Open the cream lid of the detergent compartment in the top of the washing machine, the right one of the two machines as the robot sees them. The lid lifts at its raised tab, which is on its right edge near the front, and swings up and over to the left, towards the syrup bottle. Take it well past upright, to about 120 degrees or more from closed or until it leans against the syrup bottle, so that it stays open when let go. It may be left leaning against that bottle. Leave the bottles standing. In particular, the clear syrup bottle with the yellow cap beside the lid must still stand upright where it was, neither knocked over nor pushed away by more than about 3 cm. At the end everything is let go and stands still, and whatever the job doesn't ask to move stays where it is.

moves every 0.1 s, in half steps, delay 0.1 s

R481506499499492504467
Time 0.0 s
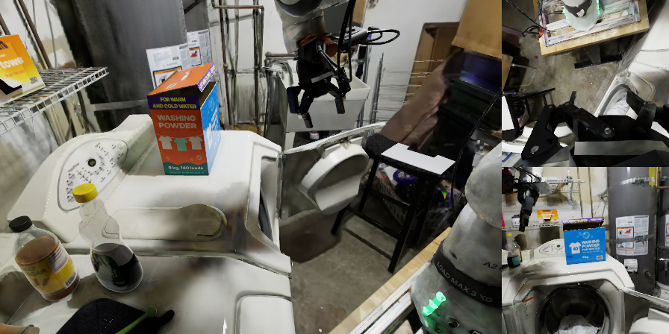C532 R549563393531593480411521459084e605470320

R464514500498486510467
R436524500496476516470
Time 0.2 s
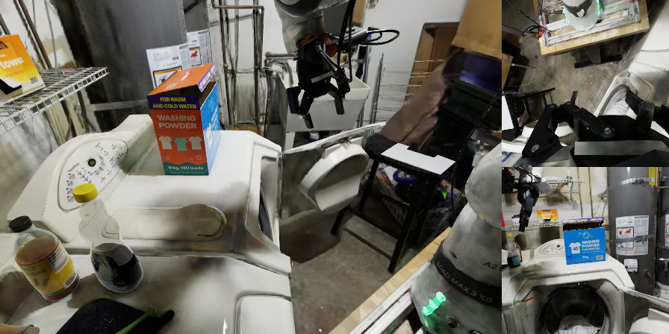C532 R548563393530593481412520457071e605470320

R415530499494468521479
R420528498495470519489
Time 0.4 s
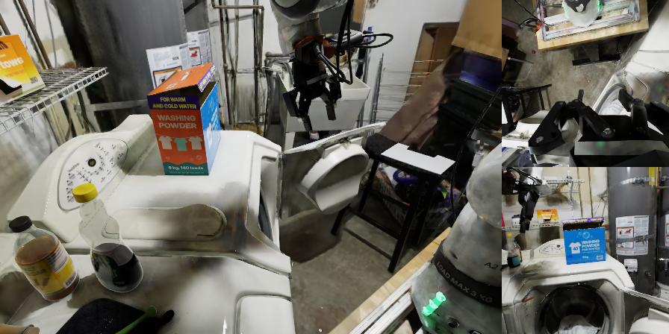C532 R543565393528594483414516451053e604470321

R413530498495470519500
R408530501494470521500
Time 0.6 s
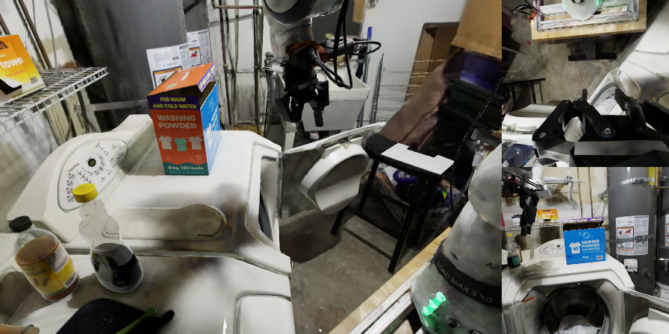C532 R537568392525595484418512444051e603470323

R404530501494470521500
R399530502492470523500
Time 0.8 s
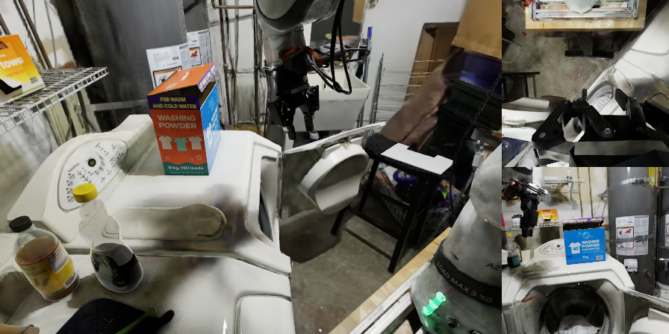C532 R531570392522596485422508438051e601470325

R397530503492468523500
R399530503492470523500
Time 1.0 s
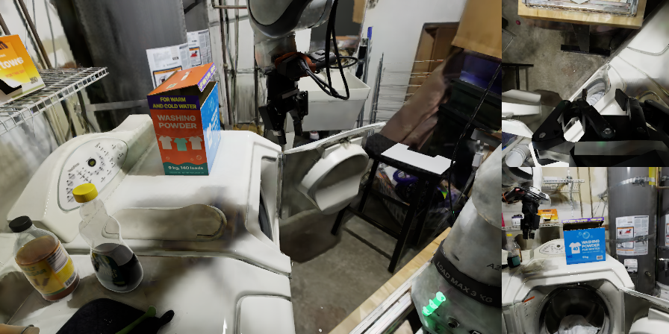C532 R525573392518597485427503432051e599470327

R396532505492470521500
R394534504492468521500
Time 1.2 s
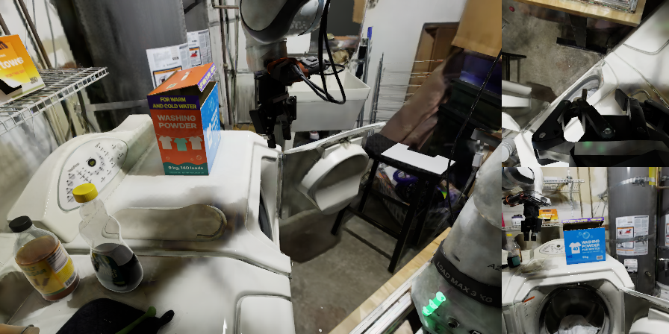C532 R518576391514598485432499427051e597471330

R396534505492468521500
R396536505492468523500
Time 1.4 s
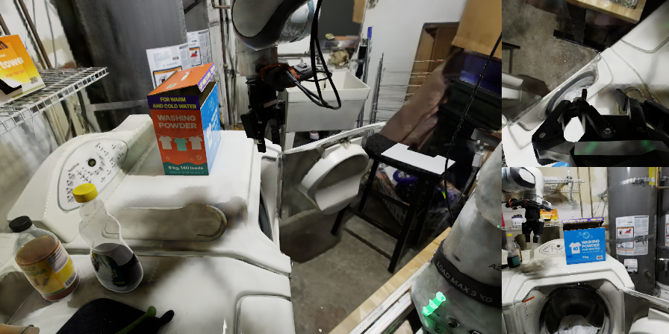C532 R511578391511598485439495421051e594471333

R396538505494468523500
R399536503494470523500
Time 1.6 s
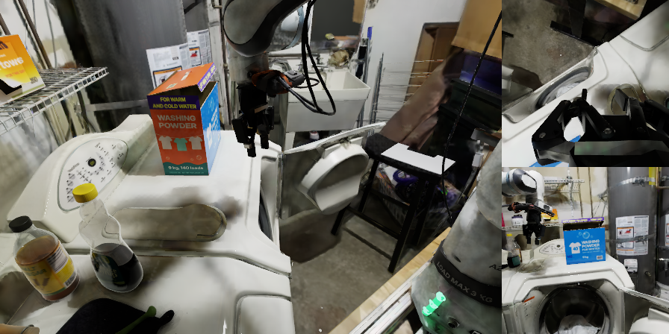C532 R505581391507599485445491417051e590472336

R399540503494470523500
R397542503492468523500
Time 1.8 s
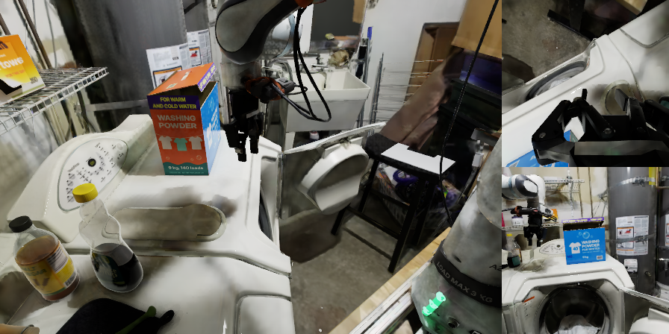C532 R499585391504599484452488413051e587473339

R401542504492468521500
R401548504492468521500
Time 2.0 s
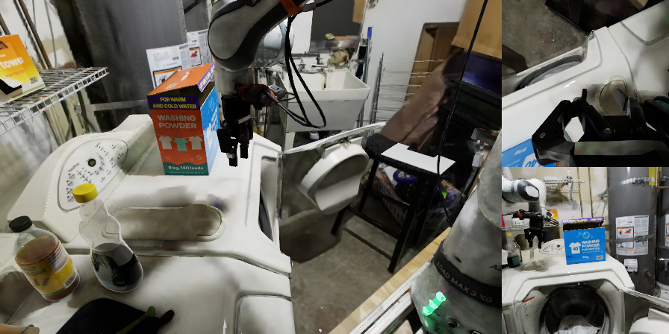C532 R493588391500599483460485410051e584474342

R401554504494468523500
R405554504494470523500
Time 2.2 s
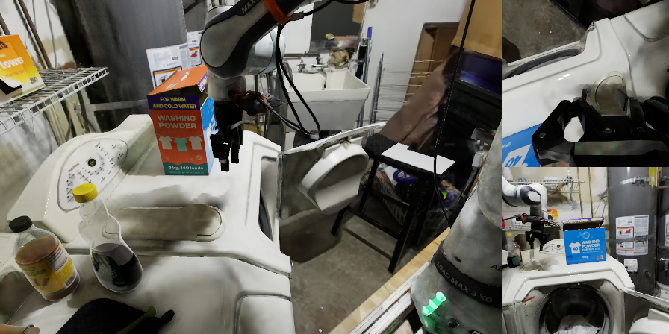C532 R487592391497598482468482407051e580476345

R409562503494470523500
R418562504492472521500
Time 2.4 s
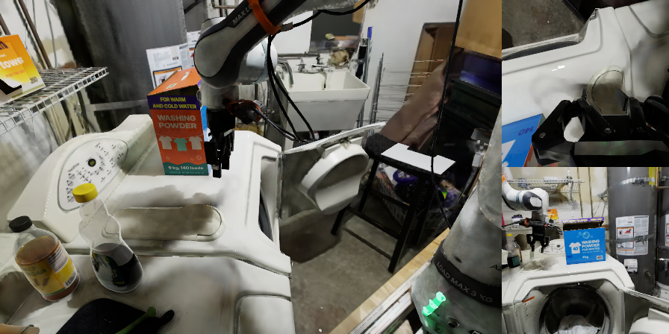C532 R481597390494598480477480405051e577479349

R428554505493476519500
R440548506494480517500
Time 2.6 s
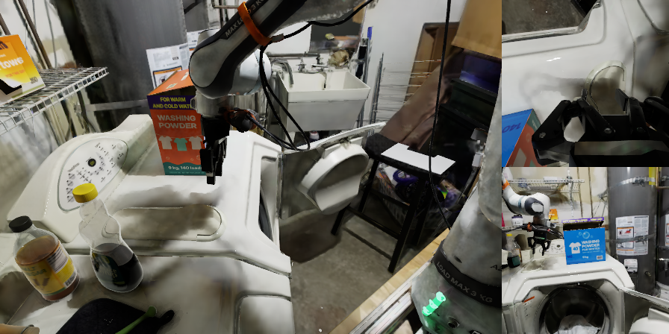C532 R477602390492597479484477404051e574481352

R450542507496484516500
R459534506497486514500
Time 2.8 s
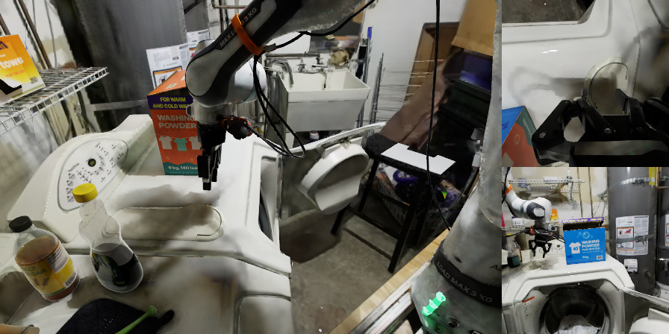C532 R474606390490597477489476404051e571483354

R468526507496490511500
R472520507497492509500
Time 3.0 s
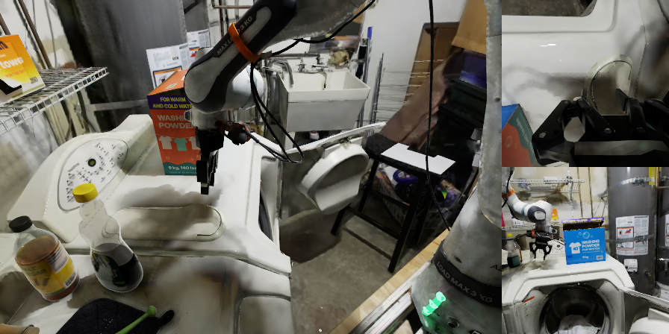C532 R473609390489597477492476403051e570485356

R476514508497494509500
R478512507497494509500
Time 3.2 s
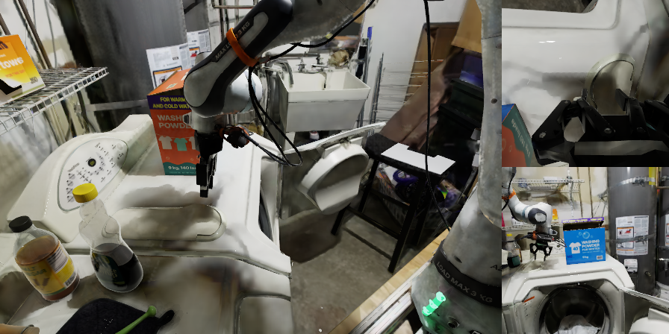C532 R472610390489596476494475403051e569486357

R480512508497494509500
R483508506499496508500
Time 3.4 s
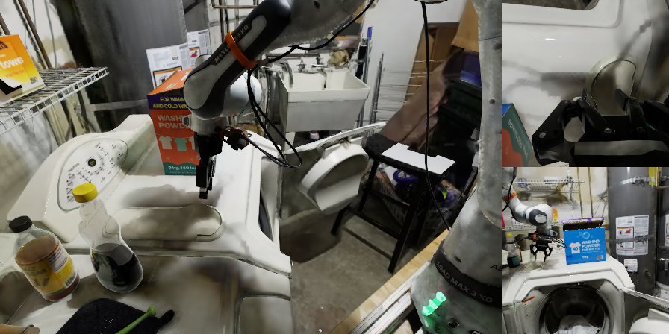C532 R471612390488596475496475403051e568486358

R483508506499498508500
R485508507497498508500
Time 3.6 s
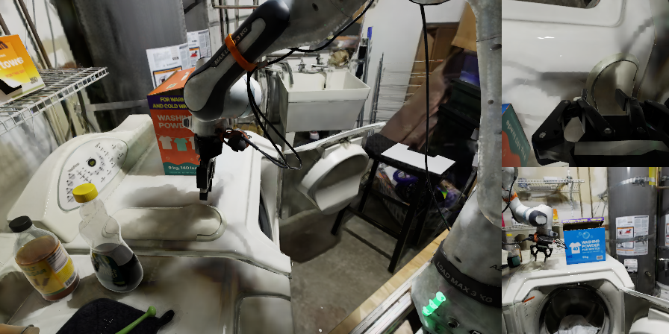C532 R471613390488596476497475403051e568487358

R485506505498498506500
R487502506498498506500
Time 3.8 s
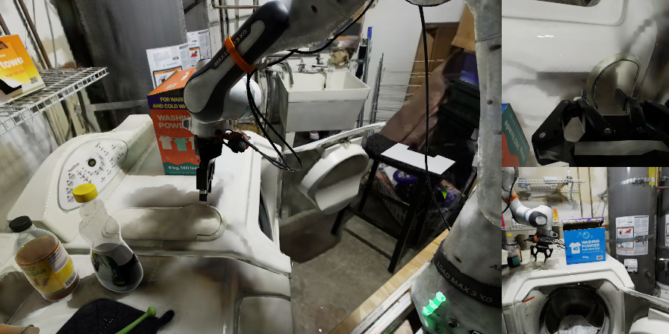C532 R471614390488596475497475403051e568487359

R486498508498500506500
R486496508498500506500
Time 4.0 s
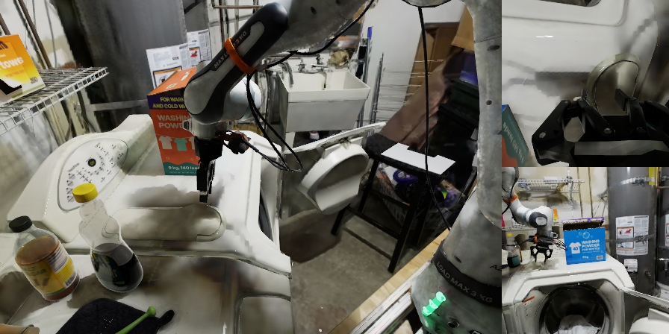C532 R471614390488596475497475403051e567487359

R486494508500500506500
R486494508500500506500
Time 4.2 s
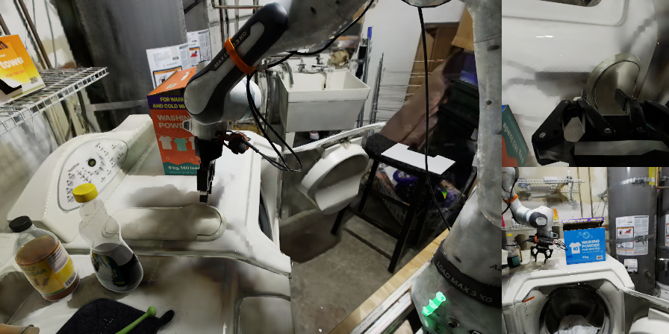C532 R471614390487596475498475403051e567487359

R487496506
R492498504
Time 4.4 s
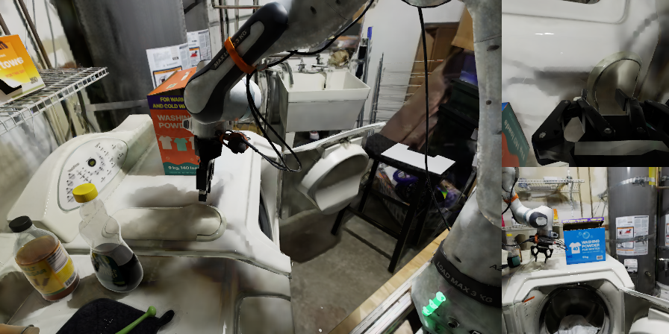C532 R470613391486596475498475403051e568487359

R495500502
hold
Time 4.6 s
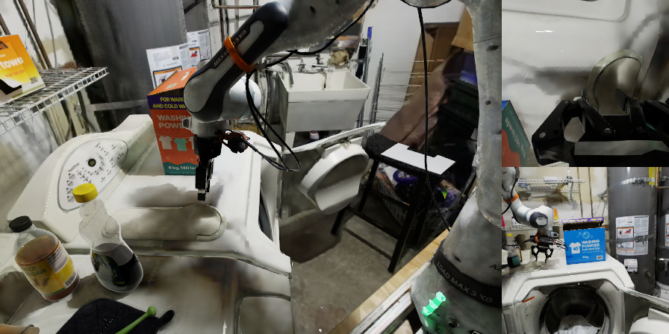C532 R469613391485596475498474403051e567488359

hold
hold
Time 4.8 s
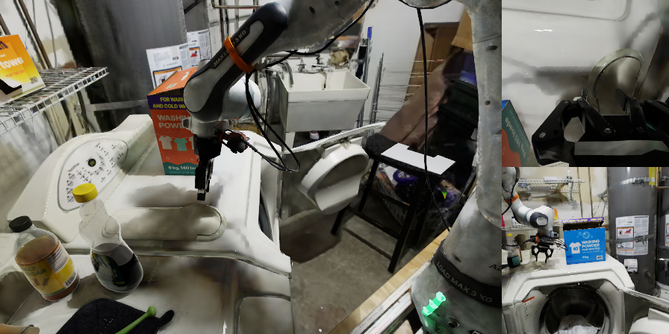C532 R469613391485596475498474403051e567488360

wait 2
R501506498
R499512496
R499514496
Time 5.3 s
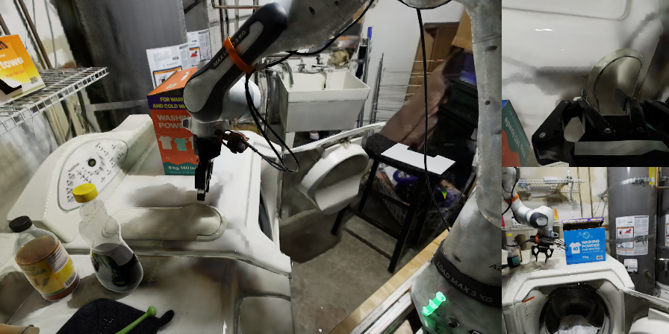C532 R469614391485596475498474403051e567488360

R500518494
R500520494
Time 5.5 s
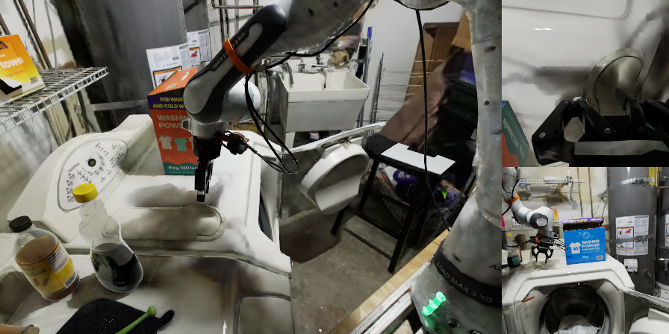C532 R469615391485596475498474403051e567488360

R501520492
R499520491
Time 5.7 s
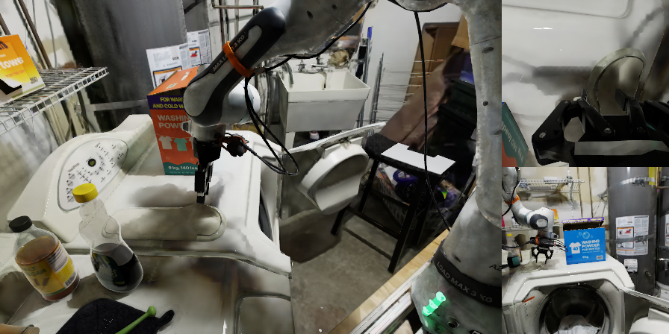C532 R469616390485595474498474403051e566489361

R500520489
R502520490
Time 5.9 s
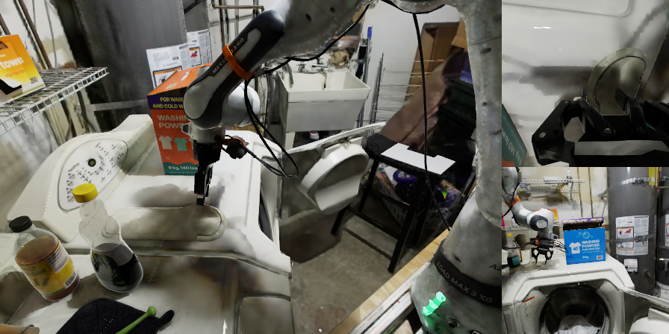C532 R468617390485595474498474404051e566490361

R503522492
R504522495
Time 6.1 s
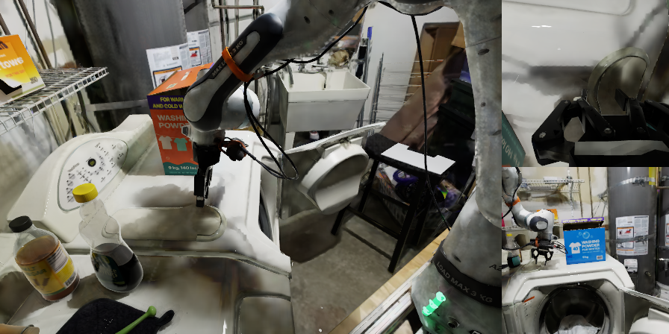C532 R468619390484595474498473404051e565490362

R504520495
R504518495
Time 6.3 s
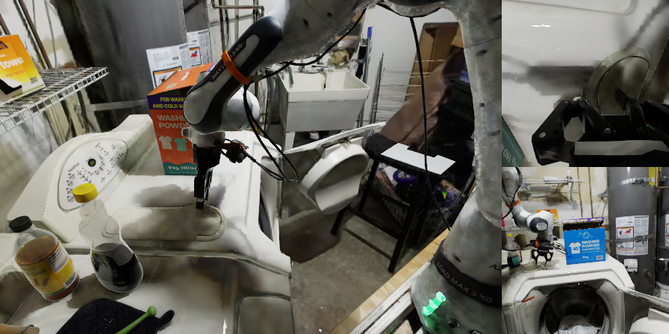C532 R468620389484595474498473404051e565491362

R504516495
R504514495
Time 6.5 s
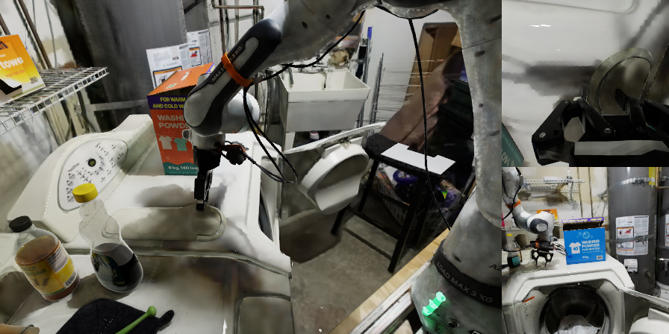C532 R468621389484595474498473404051e565491363

R506514496
R505514498
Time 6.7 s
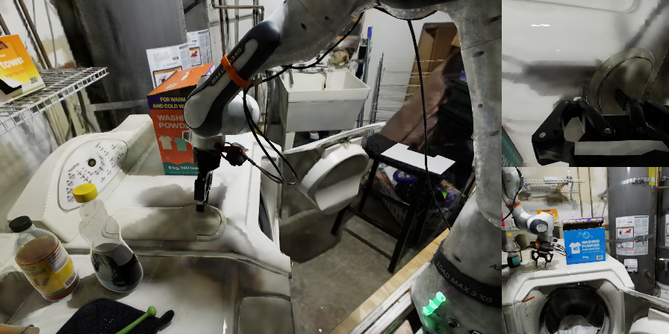C532 R468622389484595474498473404051e564491363

R505516498
R505518498
R506522496
R500500500500500500500
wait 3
R503500491501498498500
R507498481501498496500
R507498470
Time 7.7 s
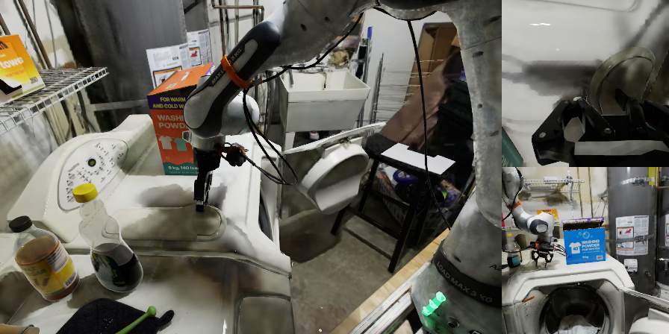C532 R467622389484595474498473404051e564492363

R507498464
R509498458
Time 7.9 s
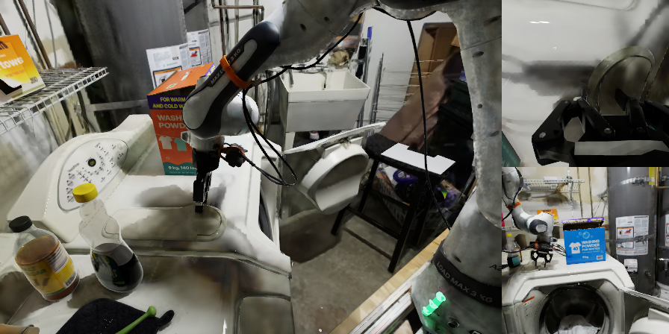C532 R467622387484595474499473404051e564491362

R511498457
R514496456
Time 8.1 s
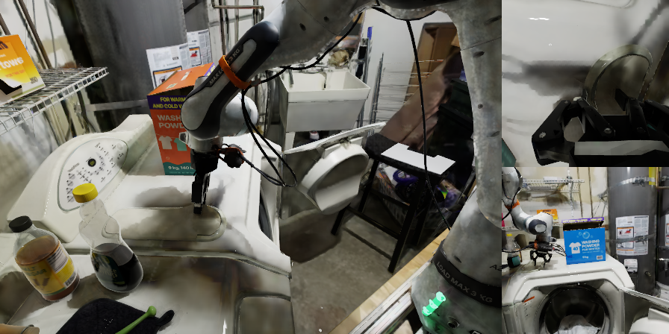C532 R466621386484595474500473404051e564491362

R516494457
R520484463
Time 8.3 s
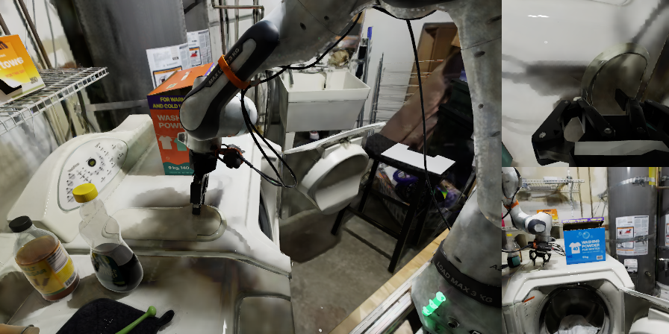C532 R465621384484595473500473404051e564491361

R522472470502504494500
R521454472502504494500
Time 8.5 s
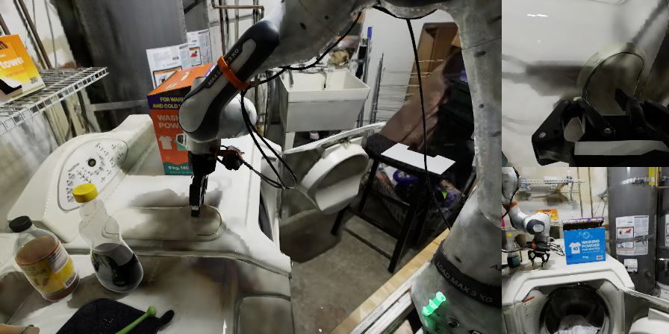C532 R465621384484595474500473404051e564491361

R521438465
R522426453504502495500
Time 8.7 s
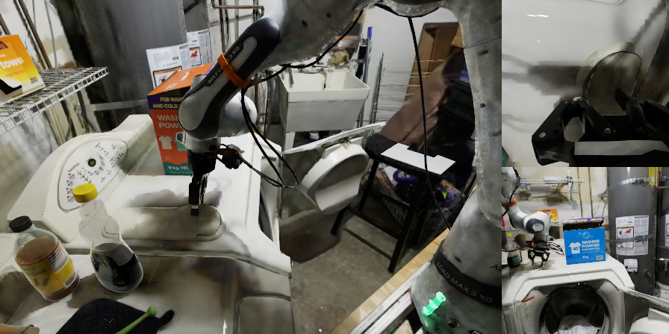C532 R465618383483595474500474403051e565489360

R525418443506502496500
R527422427514504497500
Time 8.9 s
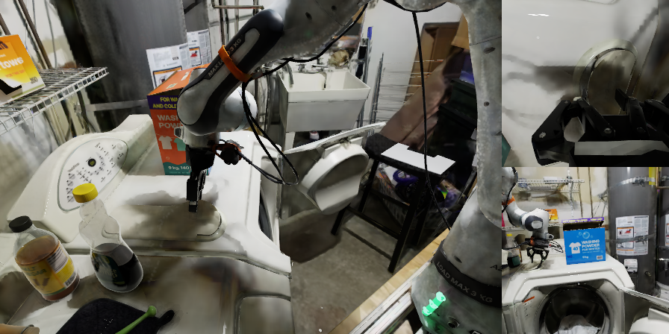C532 R464613382482595476500475403051e567487357

R530430413520506497500
R533446404527508497500
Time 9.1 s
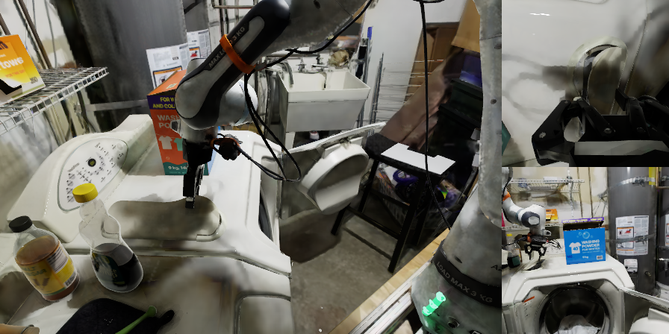C532 R463608377482596478500478402051e569484353

R533460404533508497500
R536474413537510497500
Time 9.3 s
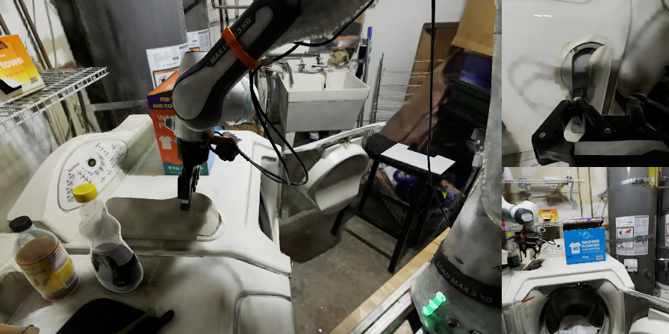C532 R463605370481597484499484401051e571481347

R535484421540510500500
R534494431540512500500
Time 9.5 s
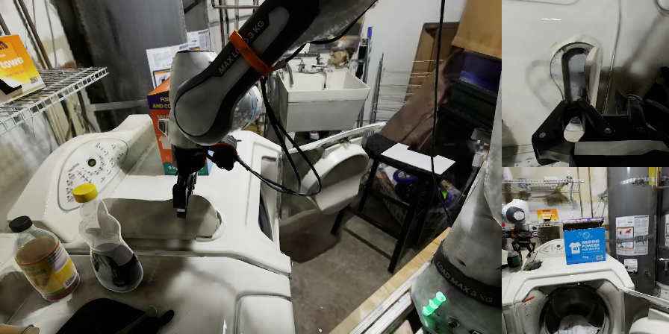C532 R463603363481598493498493400051e572479342

R533502440540512502500
R532510452535512502500
